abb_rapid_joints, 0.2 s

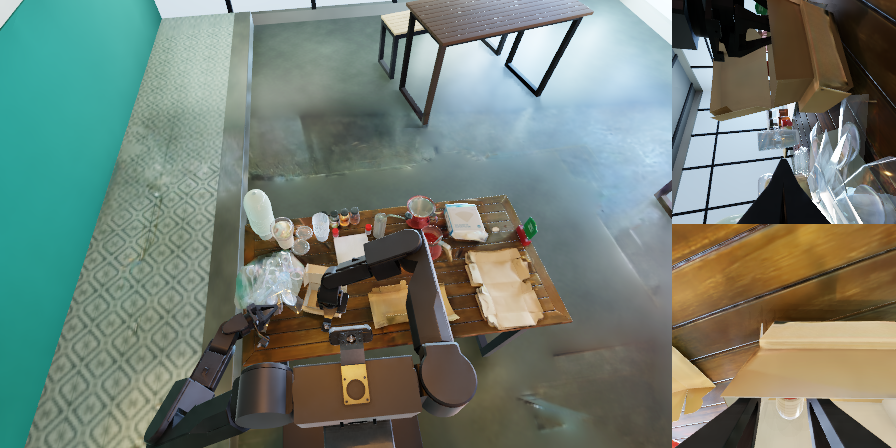R joints -83 2 113 -93 -39 60 52, 330 30 88, 15 -7 -99, 30 95 -2, 33. L joints -10 -52 -16 100 -50 8 40, 333 241 111, 50 -85 -18, -9 15 -98, 0. Camera -114 31 1298, 55 -2 -84, -8 -100 -2
T_ROB_R: MoveAbsJ [-83.2,1.9,112.7,-92.7,-39.2,60.3,52.3], vmax, fine, tool0;
T_ROB_R: g_MoveTo 33.1;
T_ROB_L: MoveAbsJ [-10.1,-51.9,-16.4,100.4,-50.5,7.9,39.8], vmax, fine, tool0;
T_ROB_L: g_MoveTo 0.0;

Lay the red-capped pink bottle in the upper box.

T_ROB_R: MoveAbsJ [-92.0,1.9,110.1,-95.3,-48.8,61.4,54.1], vmax, fine, tool0;
T_ROB_R: g_MoveTo 32.7;
